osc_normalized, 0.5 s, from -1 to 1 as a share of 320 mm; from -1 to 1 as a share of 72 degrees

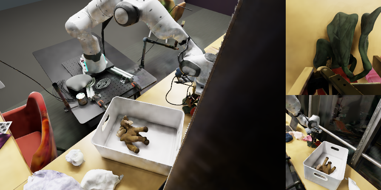R 657 327 46, 0 0 -100, 15 99 0, 71. Camera 964 -311 827, -53 41 -74, 61 79 0

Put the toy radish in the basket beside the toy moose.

[0.000, 0.001, 0.000, 0.002, 0.000, -0.001, 0.83]
